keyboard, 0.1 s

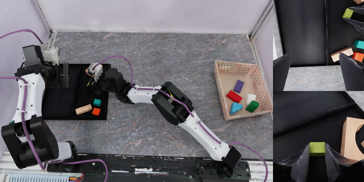R -241 925 571, -88 23 40, 42 2 91, 26. L -341 796 498, 3 83 56, 100 0 -4, 83. Camera 955, -1 87 50, 100 1 0

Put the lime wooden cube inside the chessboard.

R> x26
